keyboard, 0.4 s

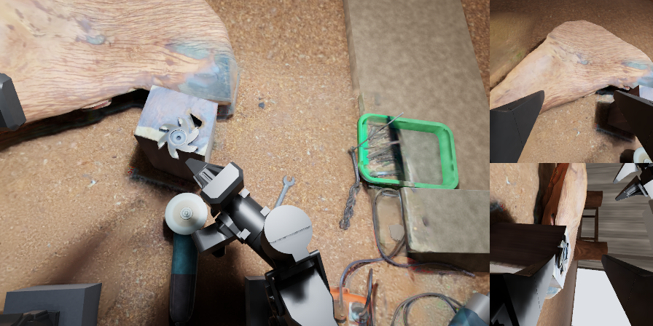R -27 479 119, -72 19 67, -14 -98 12, 59. L -319 381 205, -2 67 74, 100 -1 4, 86. Camera 750, 10 96 27, 99 -11 0

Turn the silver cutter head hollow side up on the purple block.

esc
